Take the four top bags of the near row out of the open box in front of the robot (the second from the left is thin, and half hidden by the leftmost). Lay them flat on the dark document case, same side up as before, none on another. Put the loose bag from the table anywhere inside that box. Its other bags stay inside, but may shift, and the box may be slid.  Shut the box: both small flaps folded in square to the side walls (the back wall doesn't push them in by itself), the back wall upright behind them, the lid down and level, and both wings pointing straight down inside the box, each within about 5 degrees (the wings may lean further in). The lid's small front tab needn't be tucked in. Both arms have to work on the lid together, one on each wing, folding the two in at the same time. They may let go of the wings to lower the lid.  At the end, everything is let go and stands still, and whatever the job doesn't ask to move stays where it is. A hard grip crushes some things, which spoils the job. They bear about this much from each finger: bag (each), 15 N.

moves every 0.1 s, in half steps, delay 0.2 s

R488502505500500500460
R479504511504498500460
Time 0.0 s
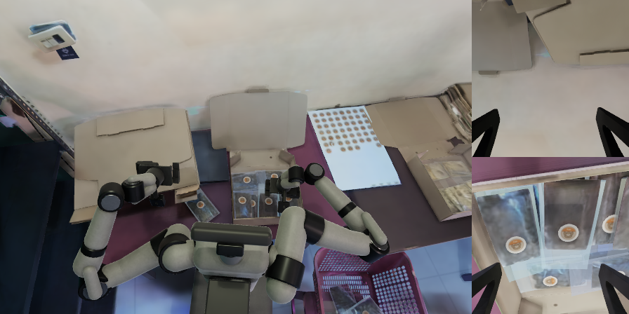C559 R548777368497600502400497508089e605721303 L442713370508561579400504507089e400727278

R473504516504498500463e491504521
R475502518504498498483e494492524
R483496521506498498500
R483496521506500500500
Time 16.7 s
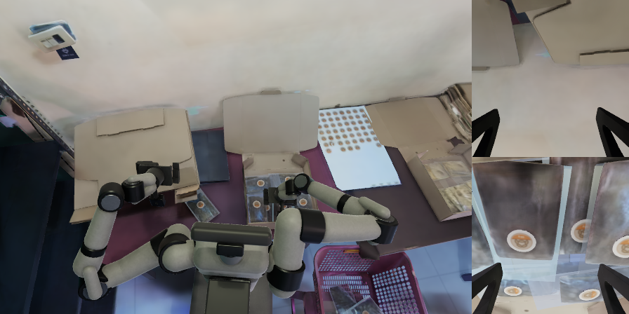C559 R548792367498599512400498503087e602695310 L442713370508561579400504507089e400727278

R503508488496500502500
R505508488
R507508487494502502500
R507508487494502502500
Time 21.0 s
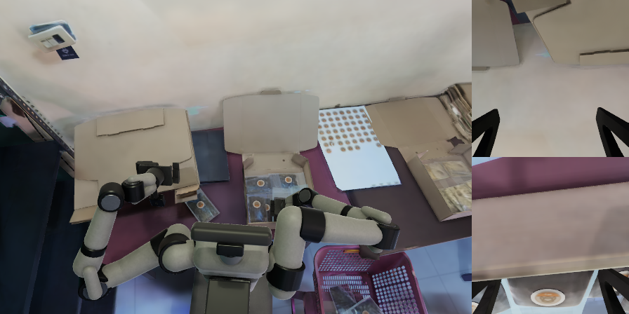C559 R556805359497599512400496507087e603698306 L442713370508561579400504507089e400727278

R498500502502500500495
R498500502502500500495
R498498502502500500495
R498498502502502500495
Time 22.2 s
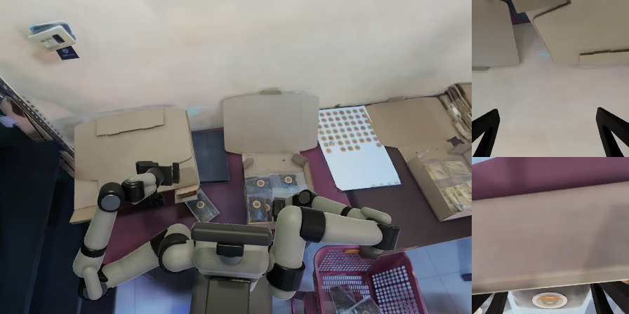C559 R556805359497599514400496508070e603698306 L442713370508561579400504507089e400727278

R500500500500500500508
hold
hold
hold
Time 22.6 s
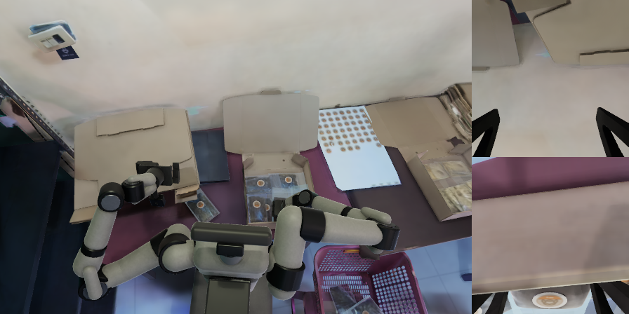C559 R556805359497599514400496508070e603698305 L442713370508561579400504507089e400727278

R502488502
R504476504
R504468504
R504472506
R497476512
R491476519
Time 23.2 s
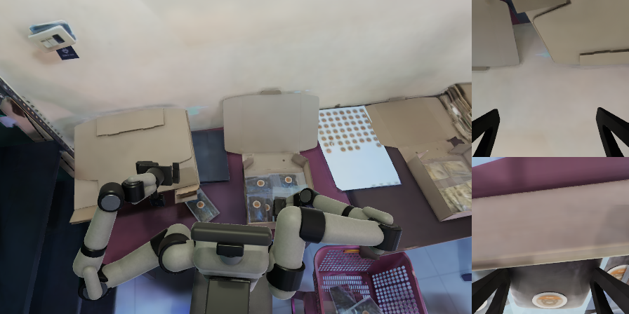C559 R556802359497599513400496507070e603696305 L442713370508561579400504507089e400727278

R486474523
R482474523
R481474521
R482474523
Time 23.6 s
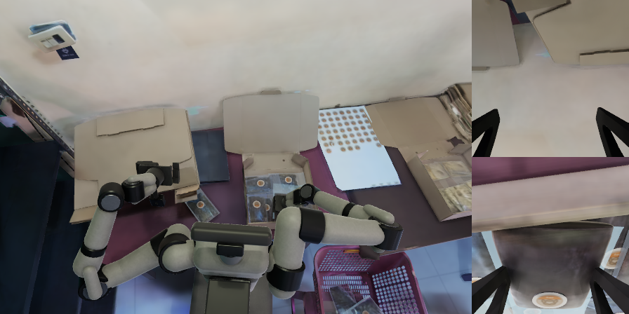C559 R555798362498599513400497508070e603694305 L442713370508561579400504507089e400727278

R485480519
R483484519
R483486519
R480484525
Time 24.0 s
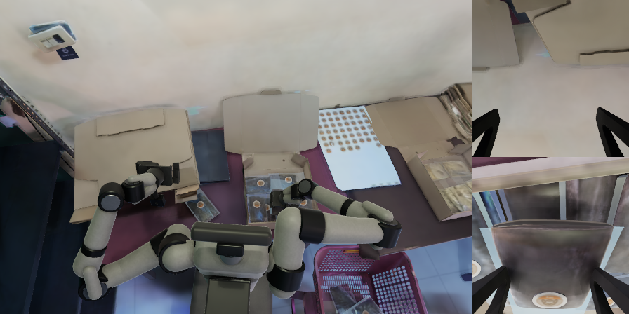C559 R552794365497599513400496508070e603694307 L442713370508561579400504507089e400727278

R482484525
R482486525
R482486525
R482486525
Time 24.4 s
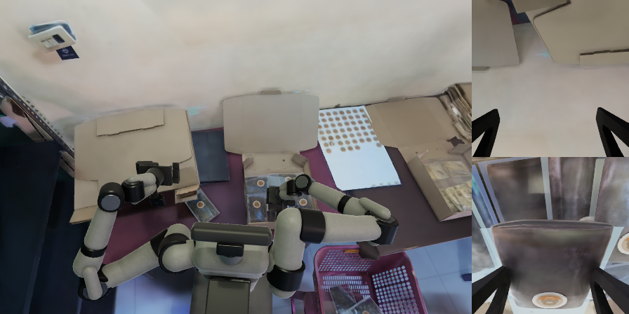C559 R548792369497599513400496507070e602696310 L442713370508561579400504507089e400727278

R484486523
R484486523
R484486523
R480486525
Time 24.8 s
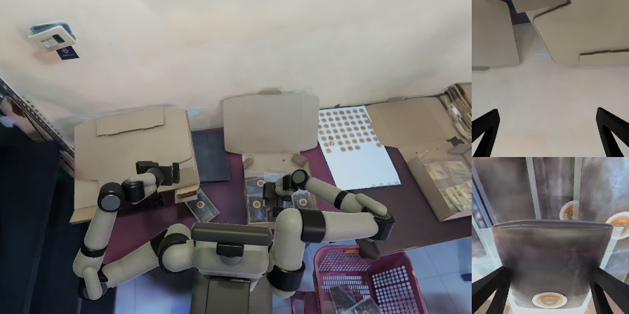C559 R545790373497599513400496507070e601697313 L442713370508561579400504507089e400727278

R480486525
R480488523
R480486523
R480486525502500500500
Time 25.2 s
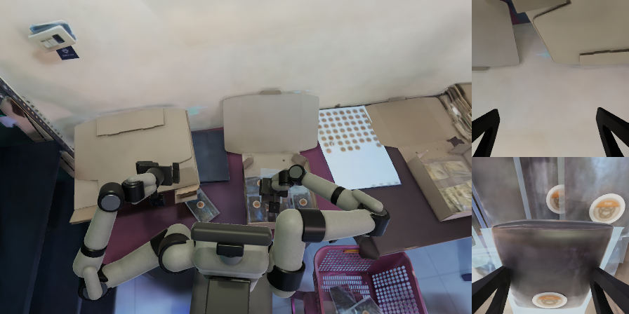C559 R541788377497599513400496507070e600699317 L442713370508561579400504507089e400727278

R482486523
R481490519504498502500
R477492522
R478492524
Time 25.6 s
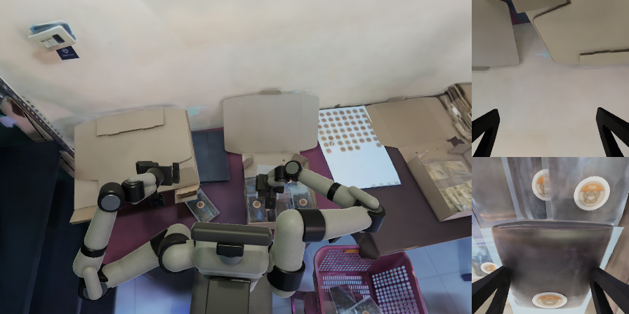C559 R537786380497599513400496507070e598700320 L442713370508561579400504507089e400727278

R476492526504500500500
R476490524
R476490524504500502500
R476490526
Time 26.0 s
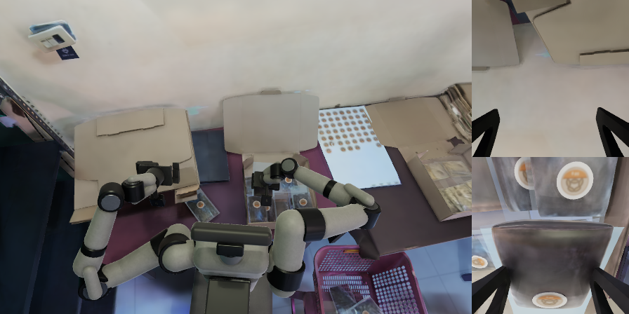C559 R533786383496599515400496505070e596702323 L442713370508561579400504507089e400727278

R480492523
R477492522504500502500
R475492522506500502500
R475494522506500500500
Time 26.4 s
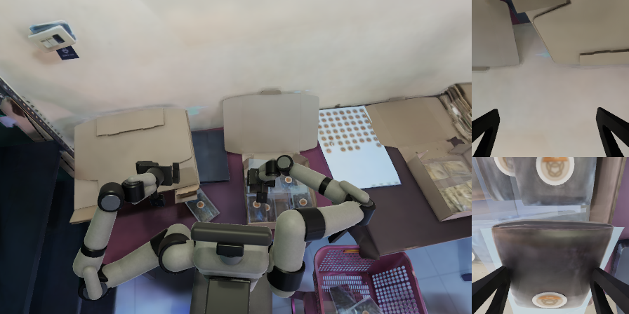C559 R528785387495599516400495504070e594705327 L442713370508561579400504507089e400727278

R476496524506500500500e489522515
R476496524506500500500e489524513
R473500520506498502500
R473500518
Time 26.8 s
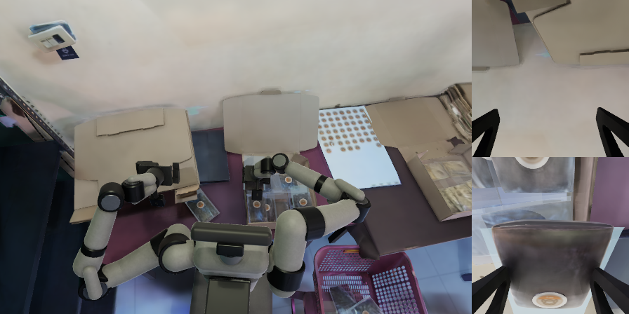C559 R523784390495598519400494503070e592707329 L442713370508561579400504507089e400727278

R479498519
R477496520506500502500
R475496520
R475496522506500502500
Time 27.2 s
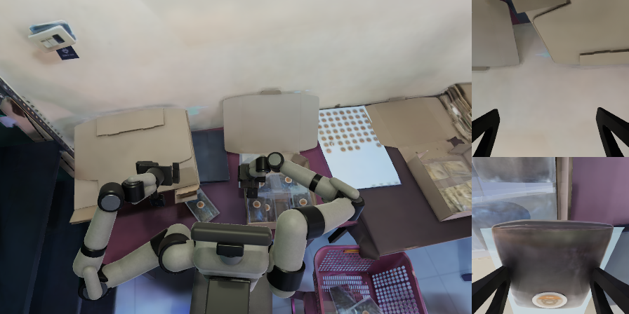C559 R518784393494598521400493502070e589710332 L442713370508561579400504507089e400727278

R474496524
R476496524506500500500
R473496522
R473498520504498502500
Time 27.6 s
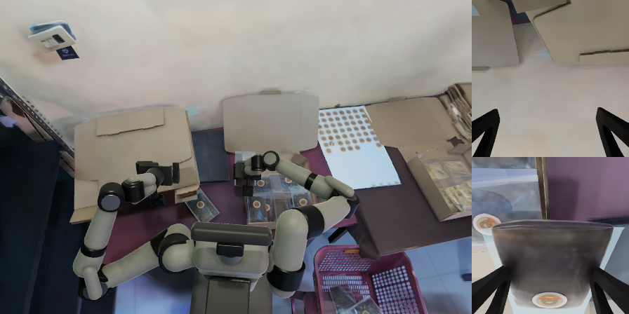C559 R513784396493597523400493500070e587712335 L442713370508561579400504507089e400727278

R477498520
R479498519506500502500
R475498520506498502500
R473500520
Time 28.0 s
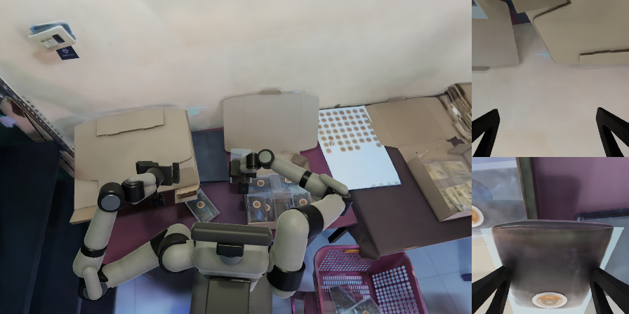C559 R508784399492596526400492499070e583714338 L442713370508561579400504507089e400727278

R473500522506498502500
R471498522506498502500
R471500520504498502500
R471498522506498502500
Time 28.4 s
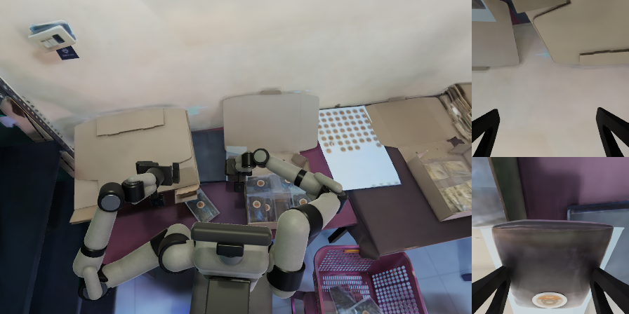C559 R504784402492596528400492498070e580716340 L442713370508561579400504507089e400727278

R477498518
R477502518504498504500
R477506522504498504500
R475508522504498502500
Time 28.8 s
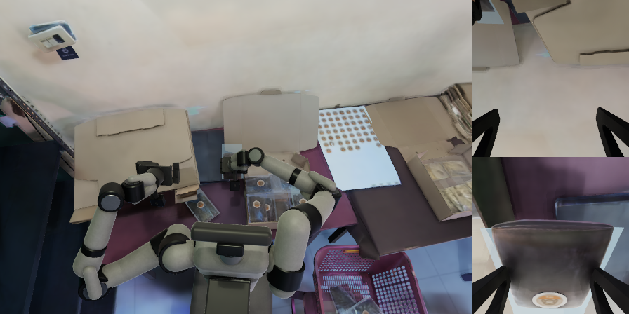C559 R499785405491595531400492496070e576718342 L442713370508561579400504507089e400727278

R473506520506498502500
R471504520506498504500
R473506520504498504500
R475506520504498502500
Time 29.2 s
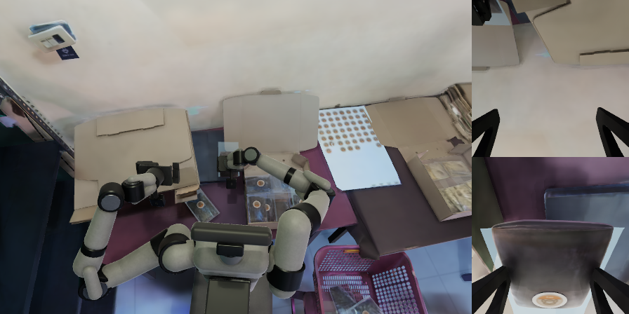C559 R494787409490594534401491494070e572721344 L442713370508561579400504507089e400727278

R477504518506498502500
R477506518506498504500e480518505
R477510518504498504500
R477512520504498502500
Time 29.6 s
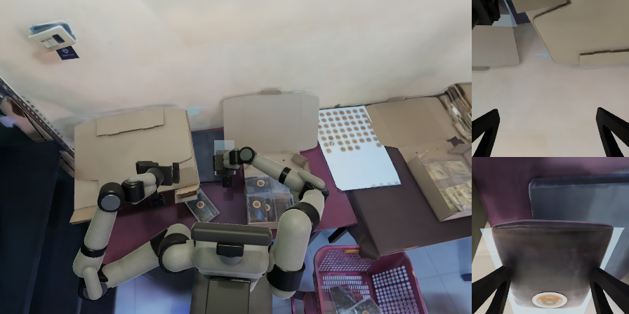C559 R490788412488592537401490493070e568723346 L442713370508561579400504507089e400727278

R475510520504496502500
R473508520504496502500
R475508520504498502500
R475508518506498504500
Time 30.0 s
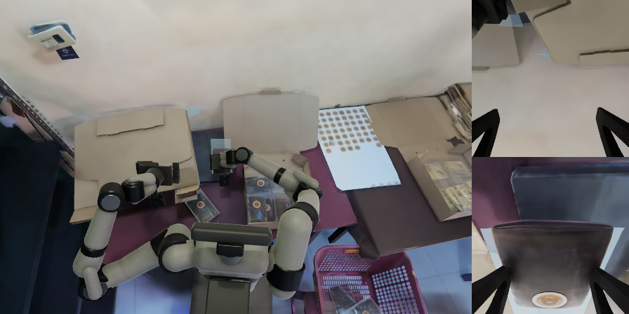C559 R486791416487591539401490491070e563725347 L442713370508561579400504507089e400727278

R479508515504498504500
R479510517504498502500
R477508520504498502500
R473506520504498504500
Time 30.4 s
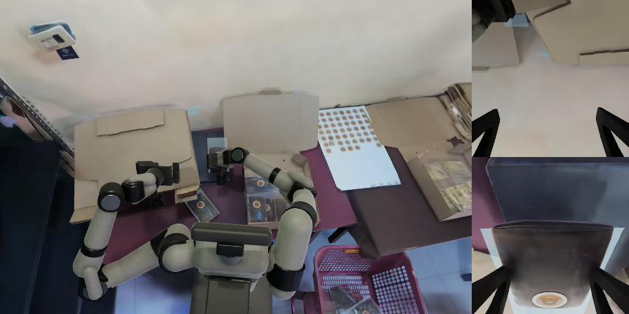C559 R482794419486590541401489489070e559727348 L442713370508561579400504507089e400727278

R473506520506498504500
R475508520506498502500
R475508518504498502500
R473508520504498504500
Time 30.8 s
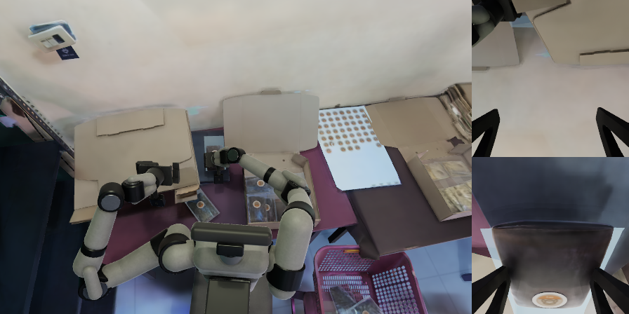C559 R478796422485589544401489487070e554728349 L442713370508561579400504507089e400727278

R479504515
R479502515504498502500
R475502518
R471502518504498504500
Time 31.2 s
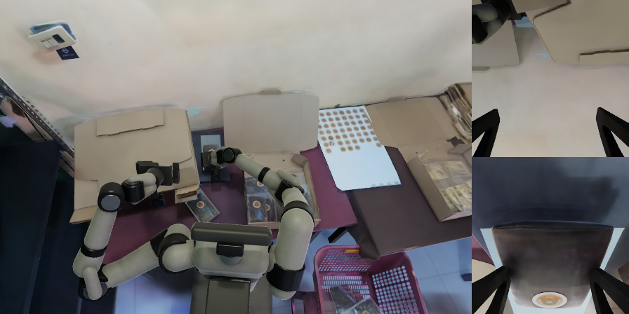C559 R474798425483587546402489485070e548728350 L442713370508561579400504507089e400727278

R469500516504498504500
R473500516
R475500516504500502500
R479498511
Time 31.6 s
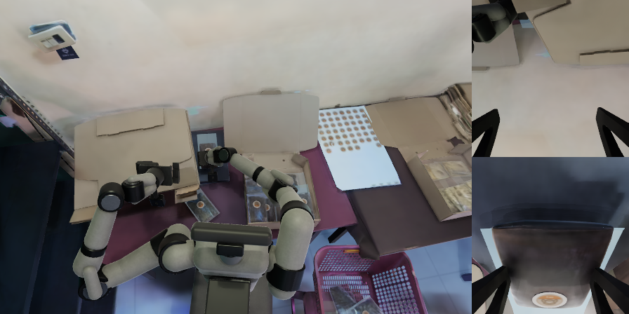C559 R470800428482586547402489484070e543728351 L442713370508561579400504507089e400727278

R483500511
R485502513502500504500
R483500511
R483502509
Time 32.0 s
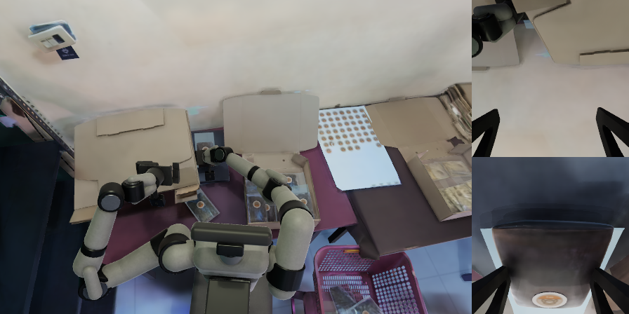C559 R467800430482586548402489483070e538728352 L442713370508561579400504507089e400727278

R485502509502500502500
R486502507
R488502507
R488502507
